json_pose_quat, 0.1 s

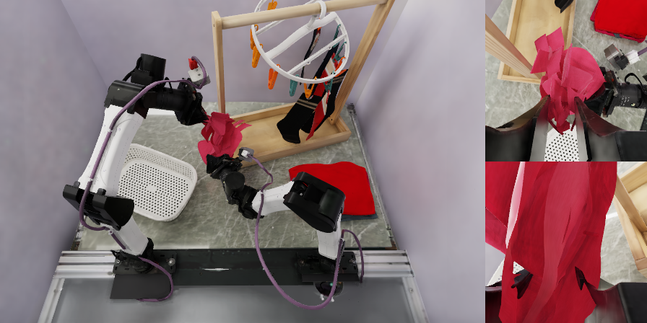R 327 86 166, 95 32 -1, 23 -70 -67, 30. L 347 100 367, 34 -79 -52, -91 -41 2, 28. Camera -176 5 957, 52 -2 -85, 0 -100 2
{"right": {"position": [0.327, 0.086, 0.166], "rotation": [0.358, -0.694, 0.146, -0.607], "gripper": 0.030}, "left": {"position": [0.347, 0.100, 0.367], "rotation": [0.276, 0.735, -0.468, 0.407], "gripper": 0.028}}

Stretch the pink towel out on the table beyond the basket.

{"right": {"position": [0.325, 0.087, 0.165], "rotation": [0.358, -0.695, 0.141, -0.607], "gripper": 0.017}, "left": {"position": [0.350, 0.100, 0.368], "rotation": [0.270, 0.731, -0.469, 0.415], "gripper": 0.000}}
